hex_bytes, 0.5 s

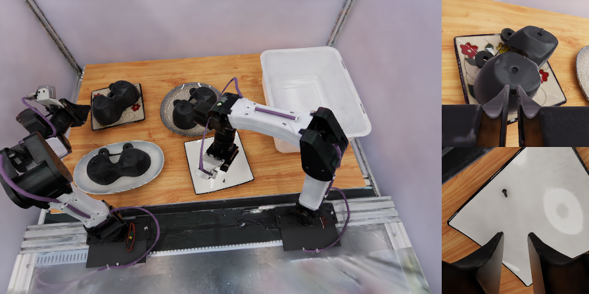R 0 741 338, -14 93 -34, -91 2 42, 30. L -484 703 540, 17 16 97, 94 -32 -11, 6. Camera 847, -1 88 47, 100 1 0

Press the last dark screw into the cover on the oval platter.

854769A6A8D14BE796A9488782B9B48107F7842FFF
